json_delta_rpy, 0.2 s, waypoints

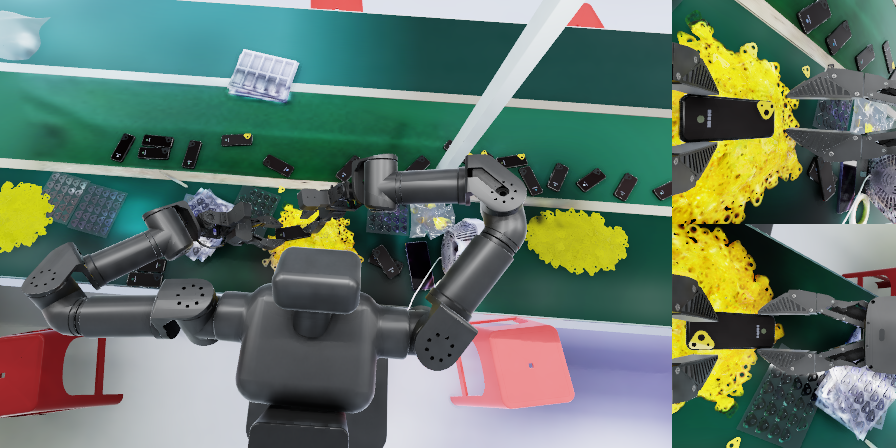R 304 63 143, -14 51 -85, 96 26 0, 33. L 272 148 100, 16 -70 -70, -96 -26 4, 46. Camera -15 -39 1178, 30 1 -96, 8 -100 1

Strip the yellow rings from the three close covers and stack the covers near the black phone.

{"right": {"position": {"x": 0.1, "y": 0.0, "z": 0.1}, "rotation": {"roll": 0.0, "pitch": -0.1, "yaw": 0.1}}, "left": {"position": {"x": -3.1, "y": -1.1, "z": 0.1}, "rotation": {"roll": 0.0, "pitch": 0.1, "yaw": 0.0}, "grip": 0.00}}
